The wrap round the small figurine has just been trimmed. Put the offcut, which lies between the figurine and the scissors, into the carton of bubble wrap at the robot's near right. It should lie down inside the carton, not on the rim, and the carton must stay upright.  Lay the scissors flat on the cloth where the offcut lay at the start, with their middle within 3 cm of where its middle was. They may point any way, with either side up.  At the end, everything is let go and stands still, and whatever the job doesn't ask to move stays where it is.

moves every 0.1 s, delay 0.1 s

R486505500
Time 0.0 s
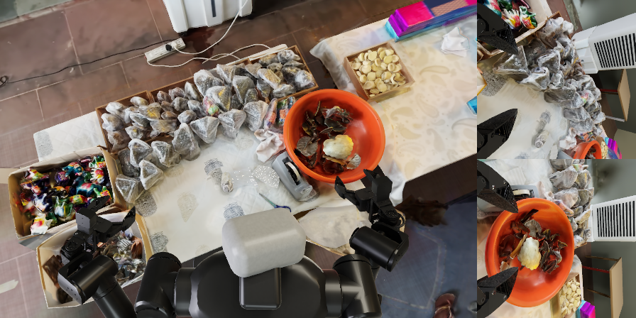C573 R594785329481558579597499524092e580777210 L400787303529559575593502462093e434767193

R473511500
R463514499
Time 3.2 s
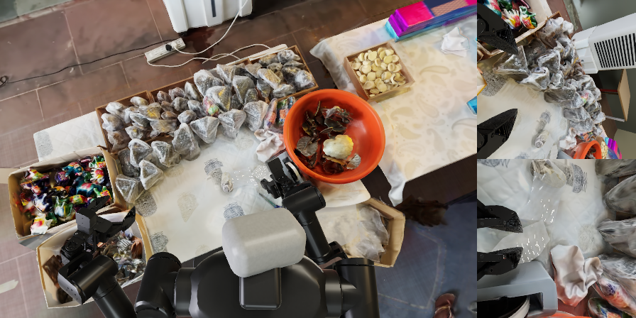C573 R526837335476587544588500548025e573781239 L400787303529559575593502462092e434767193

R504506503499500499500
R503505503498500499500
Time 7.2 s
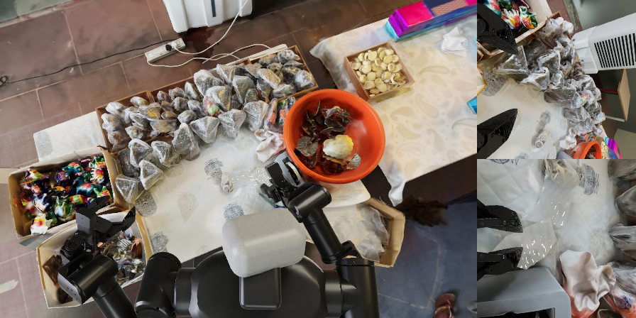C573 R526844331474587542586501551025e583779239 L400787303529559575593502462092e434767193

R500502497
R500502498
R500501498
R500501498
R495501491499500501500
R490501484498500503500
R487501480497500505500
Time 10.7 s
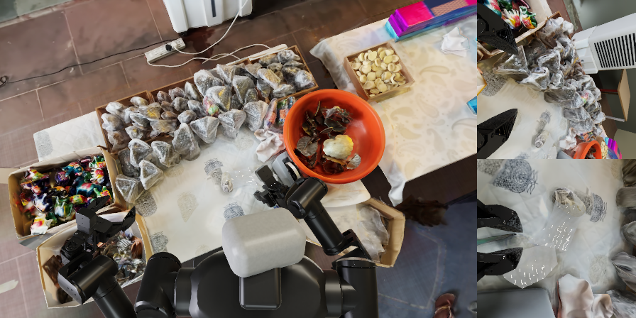C573 R518839323471591529574502567031e587775253 L400787303529559575593502462092e434767193

R504499515497482491515
R505500515497482491521
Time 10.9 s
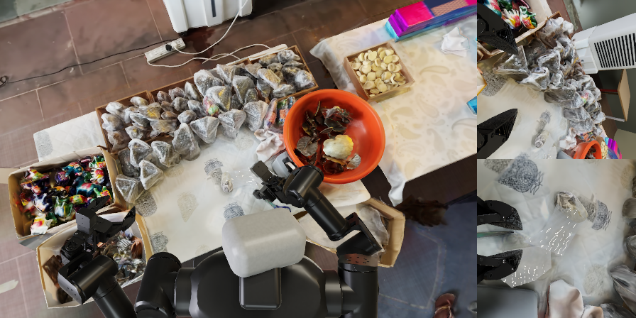C573 R518839326473594523565500576041e590770265 L400787303529559575593502462092e434767193

R504501513497482492515
R505502513497482491522
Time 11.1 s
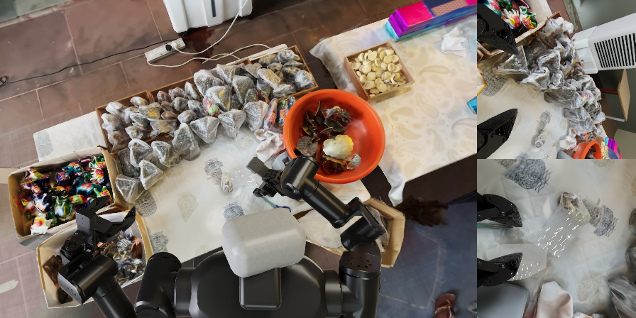C573 R518839328475595517554499584052e592763275 L400787303529559575593502462092e434767193

R507503512497482490516
R507503513497481491524e496455545
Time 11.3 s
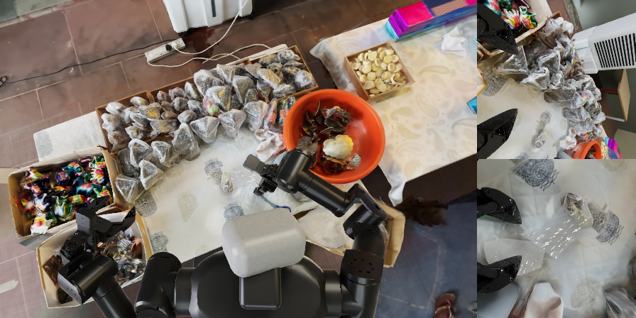C573 R518839330478597512543499590064e592756284 L400787303529559575593502462092e434767193

R508504513497483491517e493456539
R511503511499490493511
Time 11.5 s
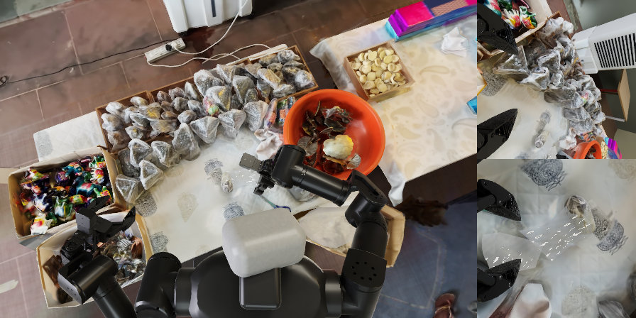C573 R519840332482598507531499595077e590748291 L400787303529559575593502462092e434767193

R507503508499493495507
R505504505498494497500
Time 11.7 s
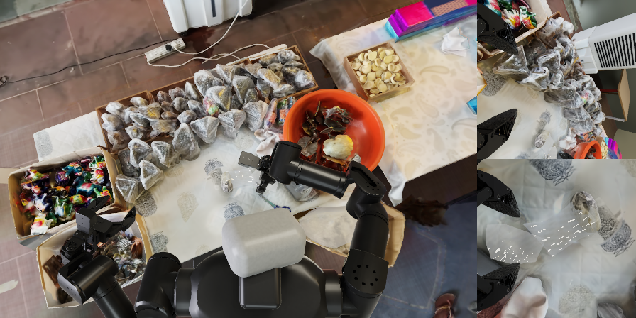C573 R520840334485599505527499596081e589744295 L400787303529559575593502462092e434767193

R504503506499495497500
R504503505499496497500
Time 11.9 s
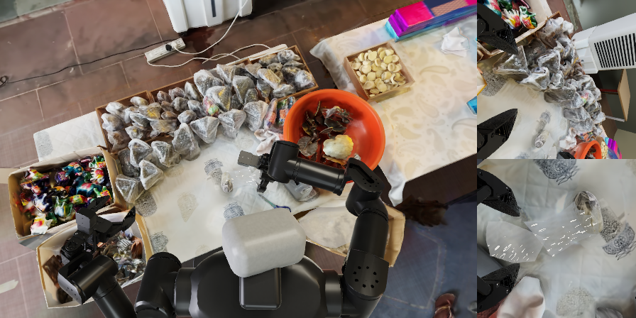C573 R521841335487599504523499597083e588742296 L400787303529559575593502462092e434767193

R502503504499495498500
R503503505499495498500
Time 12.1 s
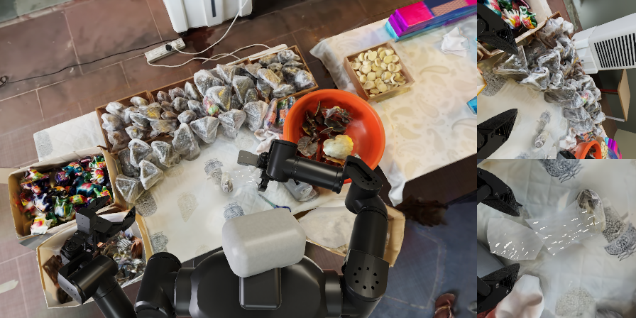C573 R521841336488599503520499598083e587740297 L400787303529559575593502462092e434767193

R504503504499496497500
R503502502
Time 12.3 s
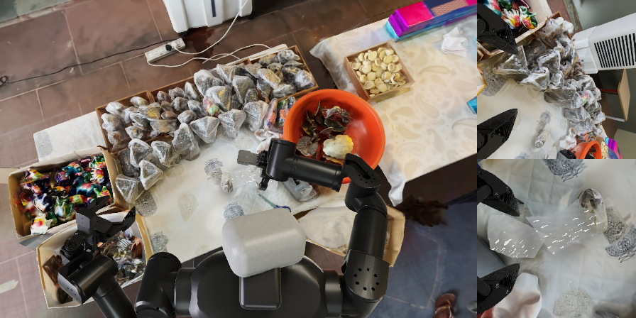C573 R522841337489599502517500599083e586739298 L400787303529559575593502462092e434767193

hold
hold
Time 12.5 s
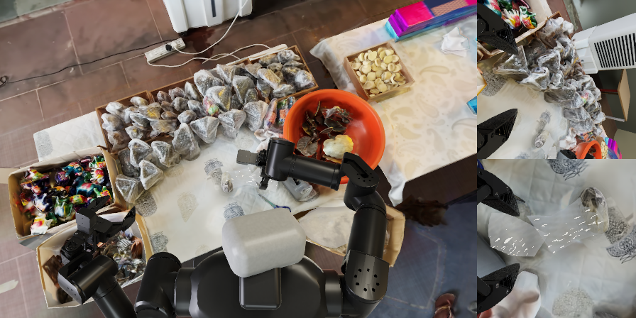C573 R522841337490599502516499599083e585739299 L400787303529559575593502462092e434767193

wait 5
R500502499
R500504497
R500506496
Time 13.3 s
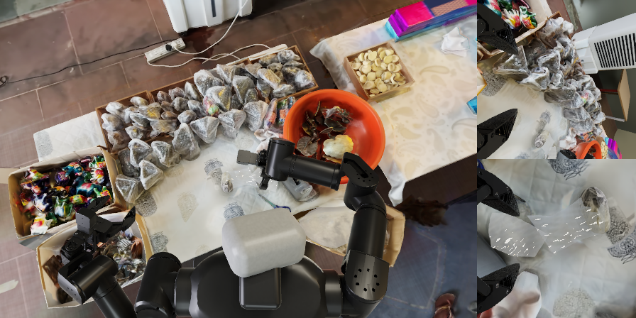C573 R522842337490599502516500599083e585739299 L400787303529559575593502462092e434767193

R500505496
R500505498
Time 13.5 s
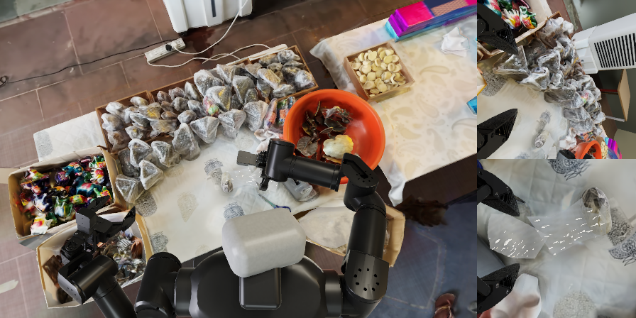C573 R522843336490599502516500599083e585739298 L400787303529559575593502462092e434767193

R500505500
R500507500
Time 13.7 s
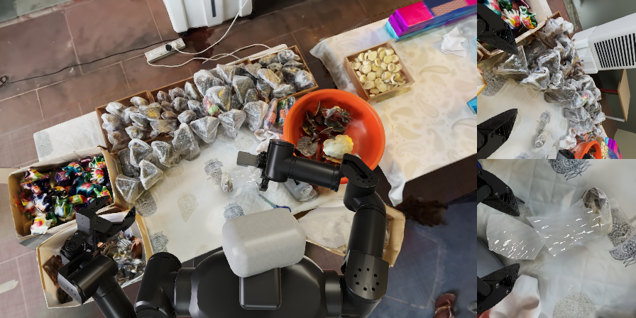C573 R522844336490599502516500599083e585740298 L400787303529559575593502462092e434767193

R500505499
R500506498
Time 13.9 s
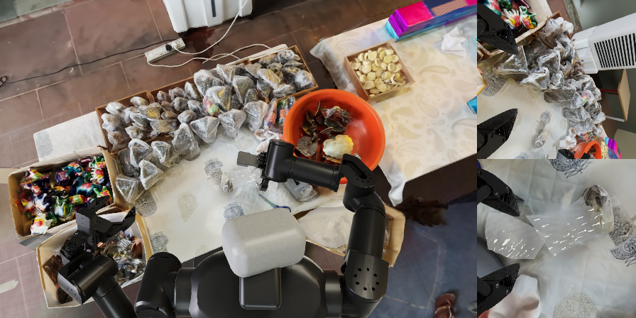C573 R522845336490599502516500599083e585740298 L400787303529559575593502462092e434767193

R500506499
R500507499
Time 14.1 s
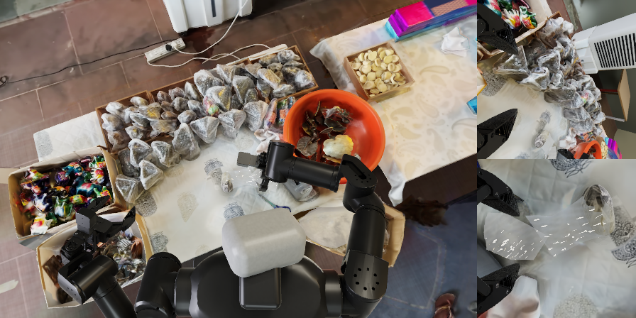C573 R522846336490599502516500599083e585741298 L400787303529559575593502462092e434767193

R499505500
R500505499
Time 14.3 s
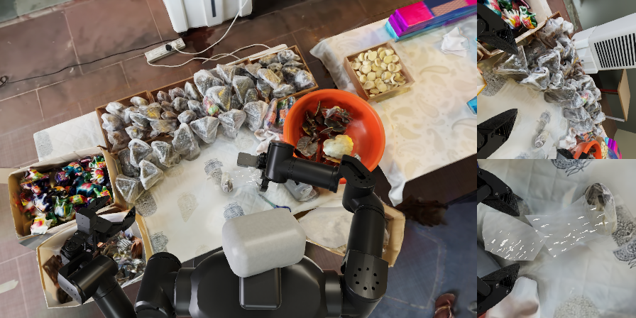C573 R522847336490599502516500599083e584741298 L400787303529559575593502462092e434767193

R500506499
R500507499
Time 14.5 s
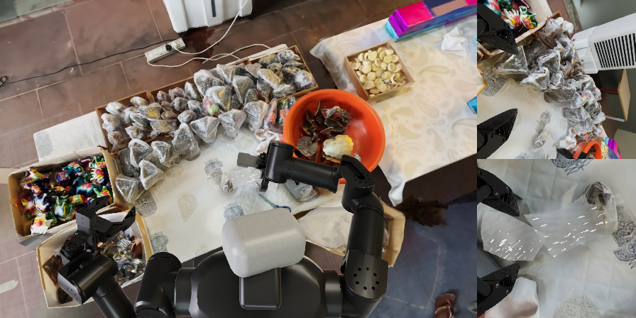C573 R522848336490599502516500599083e584741298 L400787303529559575593502462092e434767193

R499506499
R500500500
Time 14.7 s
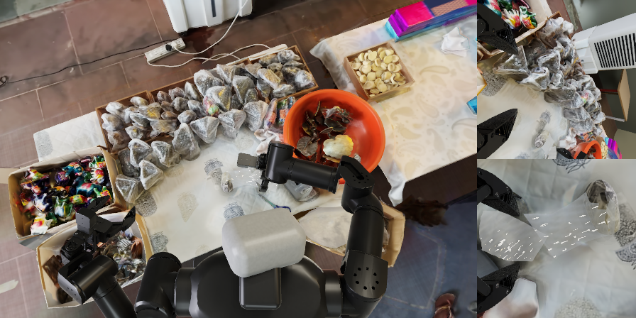C573 R522849337490599502517500599084e584742297 L400787303529559575593502462092e434767193

R500500500
hold
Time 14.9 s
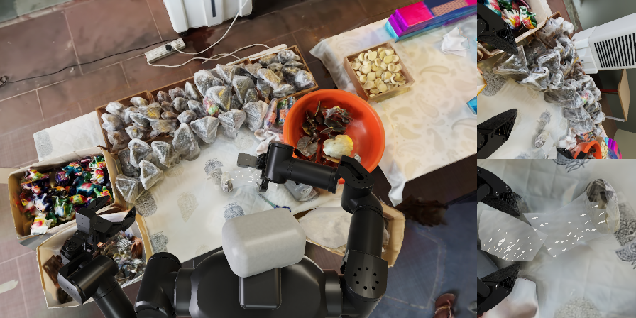C573 R522849337490599502516500599084e584742297 L400787303529559575593502462092e434767193

hold
R500498500500500500490
R500496501500500500490
R500496501500500500480
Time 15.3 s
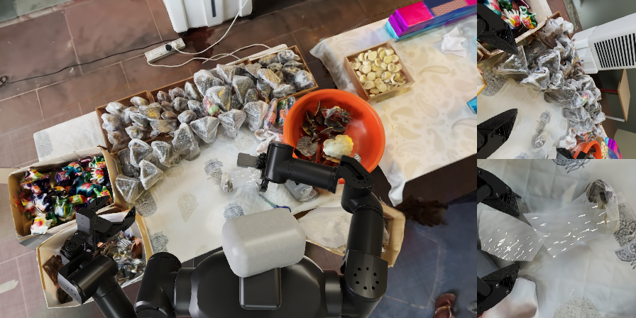C573 R522848337490599502516500599079e584741298 L400787303529559575593502462092e434767193

R501496501500500500484
R501498501500501500489
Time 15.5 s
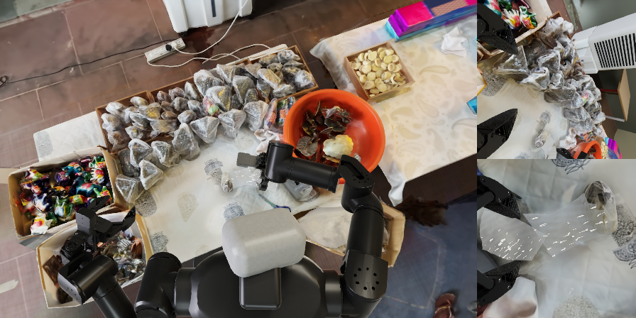C573 R522847337490599502516500599069e584741298 L400787303529559575593502462092e434767193

R502500500500501500494
R501500500500500500494
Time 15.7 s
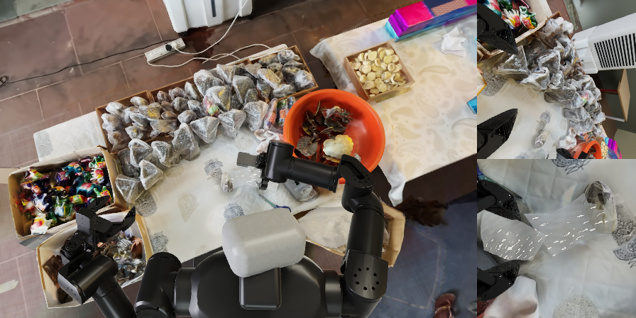C573 R522847337490599502516500599068e584741298 L400787303529559575593502462092e434767193

R500500500500500500495
R500500499500500500505
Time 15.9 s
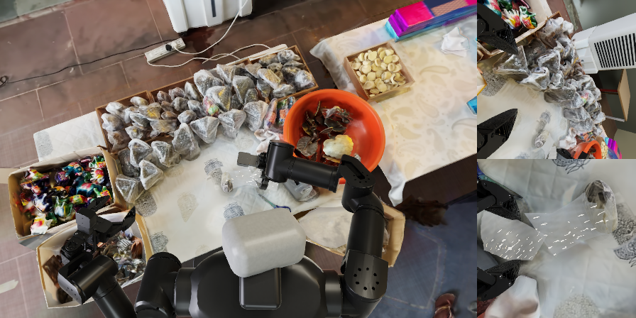C573 R522847337490599502516500599068e584741298 L400787303529559575593502462092e434767193

hold
R501499501500501500500
R503497502500502500500
R502492502500503500500
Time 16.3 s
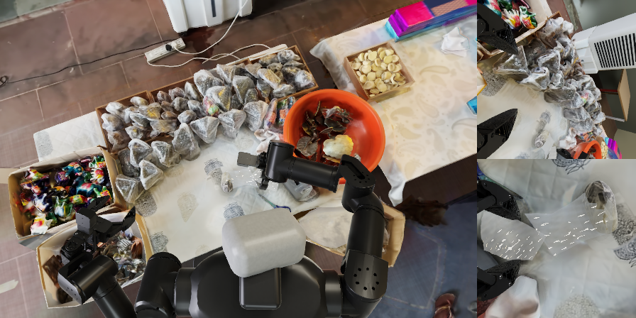C573 R523847337490599502517500598068e584741298 L400787303529559575593502462092e434767193

R501488501
R498480498
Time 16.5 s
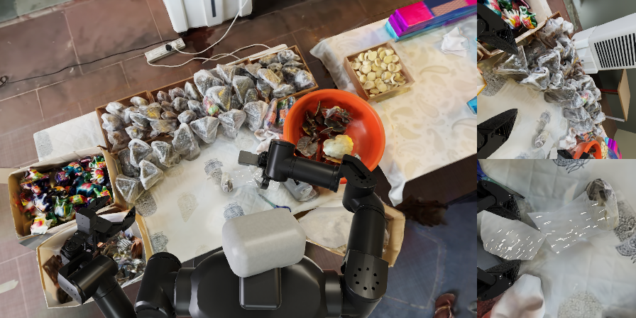C573 R523845337491600502519500598068e585740298 L400787303529559575593502462092e434767193

R499473496
R498482498
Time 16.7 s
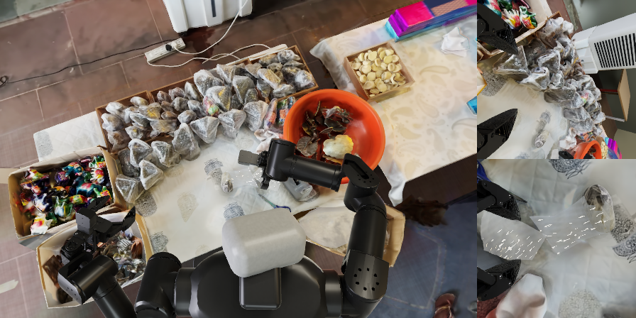C573 R524840336491600501519500598068e586739298 L400787303529559575593502462092e434767193

R497493501
hold
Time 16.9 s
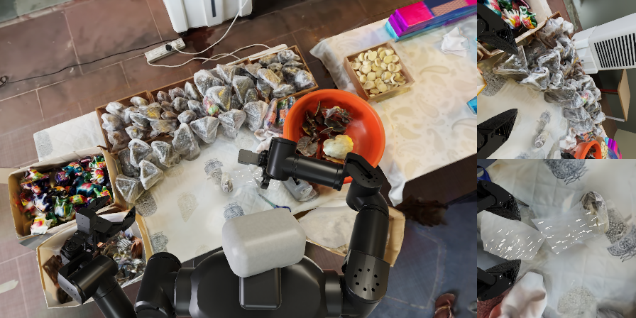C573 R523838336490599502519500598068e587738298 L400787303529559575593502462092e434767193

hold
R502497486501505504500
R504495471502509507500
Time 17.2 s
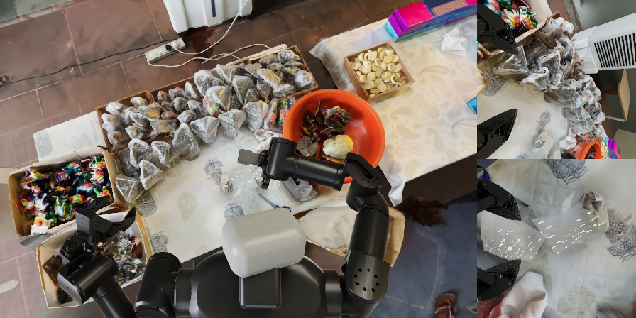C573 R523837335489599504522499598068e590740296 L400787303529559575593502462092e434767193

R505496464501510508500
R503496464502511510500
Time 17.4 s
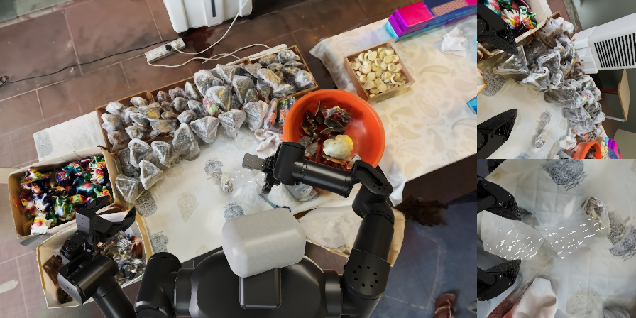C573 R525837328484599506529499596068e596745290 L400787303529559575593502462092e434767193

R506495464503513510500
R507498471501510508500e528513466
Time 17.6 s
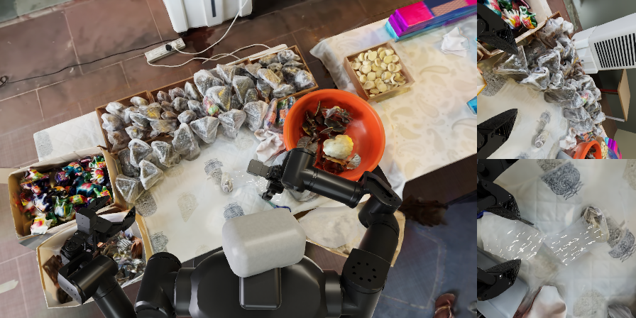C573 R527836321478597511538498593068e603750282 L400787303529559575593502462092e434767193

R508497473501510507500e527506468
R517496474504514505500
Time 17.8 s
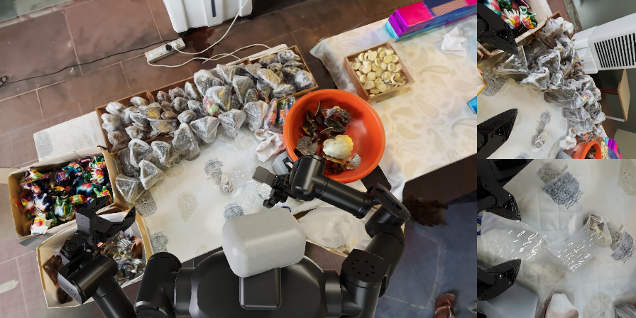C573 R528835317474596514544499590068e609753275 L400787303529559575593502462092e434767193

R512498474502511505500
R514499475500511503500
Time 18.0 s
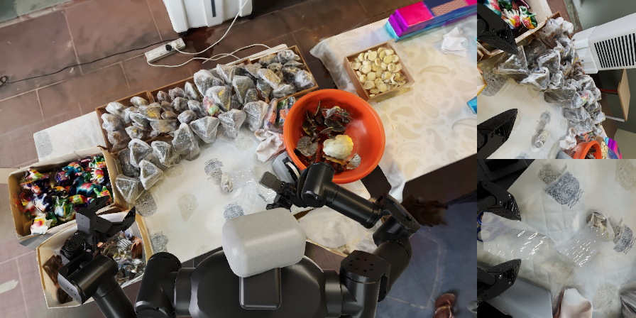C573 R531835311473595517551499586068e613754267 L400787303529559575593502462092e434767193

R521497476500515501500e521496470
R518499479499512500500e519492478
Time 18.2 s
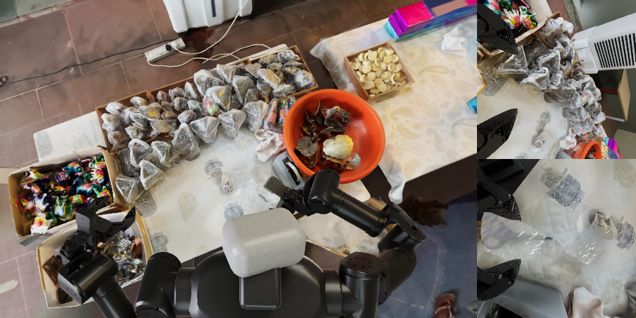C573 R535834307473594521560500580068e617754262 L400787303529559575593502462092e434767193

R523501482499512499500
R526499482500515500500
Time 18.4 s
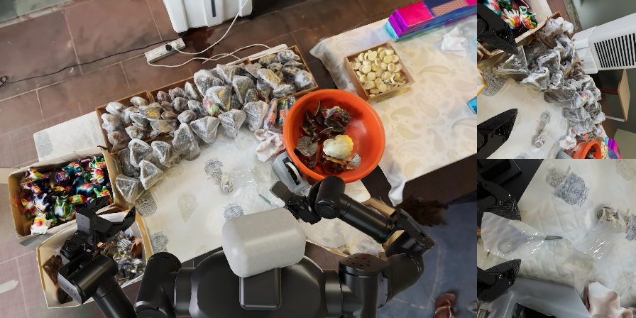C573 R539833304475594523567499574068e622752256 L400787303529559575593502462092e434767193

R524501483499512500500
R524501485499512500500
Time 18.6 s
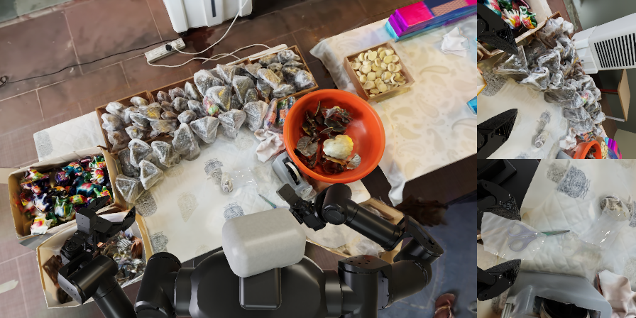C573 R544834300478595524573500568068e625750251 L400787303529559575593502462092e434767193

R530500488500515500500
R528501488500512500500
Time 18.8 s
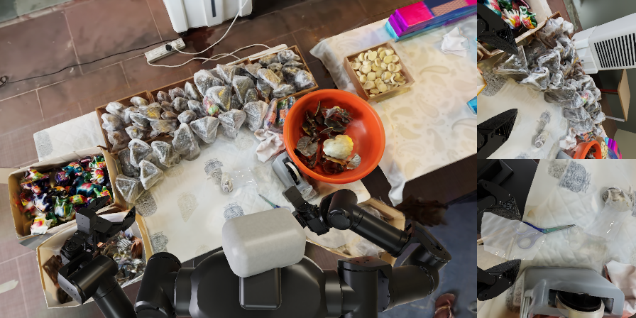C573 R550833299480594527581500559068e629746247 L400787303529559575593502462092e434767193

R528502489499511500500
R532502491499513500500
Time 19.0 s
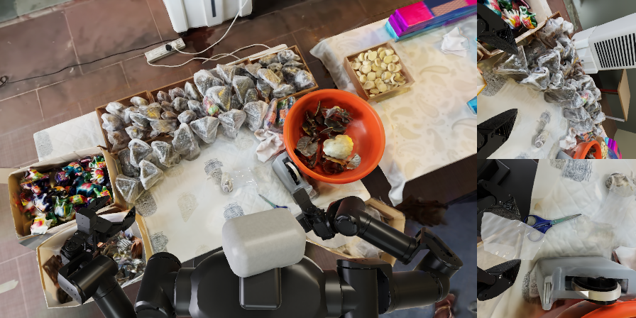C573 R555834297482594528585500553068e633740243 L400787303529559575593502462092e434767193

R534502492499512499500
R533502491499510499500
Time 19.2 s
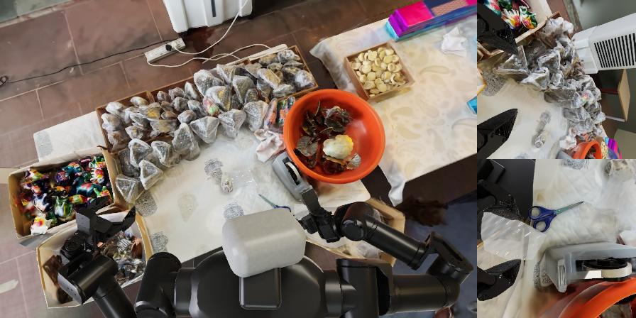C573 R563834296486594530590500544068e636735240 L400787303529559575593502462092e434767193

R534502492500510500500
R537503492500510500500
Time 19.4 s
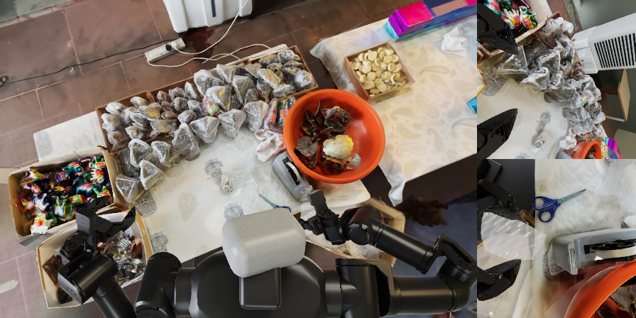C573 R569834295487594531593500537068e639728239 L400787303529559575593502462092e434767193

R538503491499507499500
R538503491499503499500
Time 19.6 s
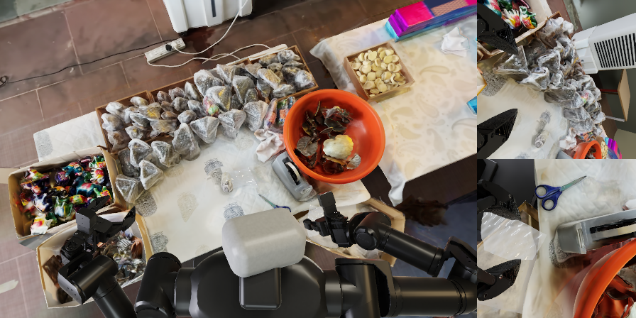C573 R576834294489594532595500532068e641720238 L400787303529559575593502462092e434767193

R538503491499502499500
R539504490
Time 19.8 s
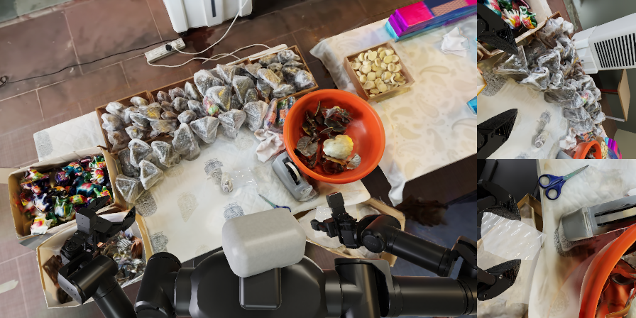C573 R584834293489594532595500531068e642712239 L400787303529559575593502462092e434767193

R539504491
R539504492
